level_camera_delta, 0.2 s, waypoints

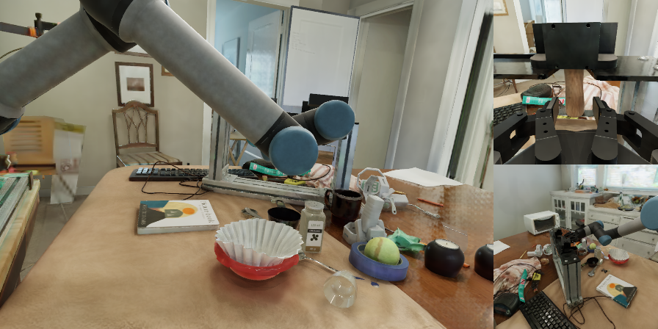R 210 93 857, 13 21 97, 99 2 -14, 42. Camera 312, 2 22 97, 100 -8 0

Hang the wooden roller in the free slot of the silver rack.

R498497486500500500500
